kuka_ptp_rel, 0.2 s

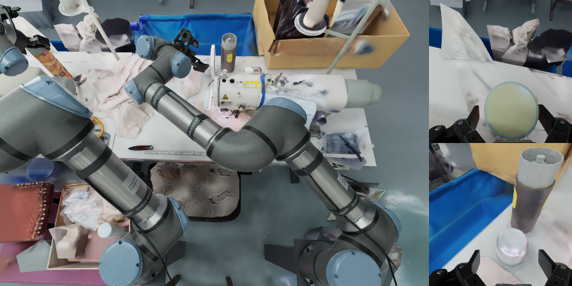R joints -40 -157 -30 -92 46 104, 788 144 87, 46 -54 -71, -76 -64 0, 88. L joints -43 -130 -68 -47 75 28, 728 780 192, 48 13 -87, 26 -96 0, 87. Camera 75 52 911, 37 2 -93, 4 -100 -1

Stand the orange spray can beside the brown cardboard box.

R: PTP_REL {A1 -0.04, A2 -0.08, A3 0.10, A4 0.02, A5 -0.01, A6 -0.06}
L: PTP_REL {A1 -0.01, A2 0.07, A3 -0.04, A4 -0.03, A5 0.01, A6 -0.01}
L: GRIP(87.2)
